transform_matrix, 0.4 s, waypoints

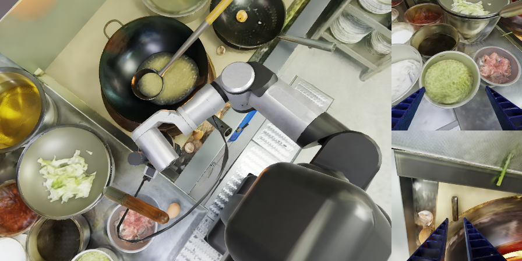R 381 -46 44, 6 -5 -100, 98 20 5, 28. L 246 418 174, 75 -31 -59, -38 -93 0, 103. Camera 212 4 981, 12 -17 -98, -80 -59 0
right matrix: -0.194 0.979 0.061 0.381 0.979 0.197 -0.047 -0.046 -0.058 0.051 -0.997 0.044; gripper: 0.028
left matrix: 0.542 -0.379 0.750 0.246 -0.224 -0.925 -0.306 0.418 0.810 -0.002 -0.586 0.174; gripper: 0.103

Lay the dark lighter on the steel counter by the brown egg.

right matrix: -0.188 0.980 0.060 0.383 0.981 0.191 -0.047 -0.051 -0.058 0.050 -0.997 -0.010; gripper: 0.029
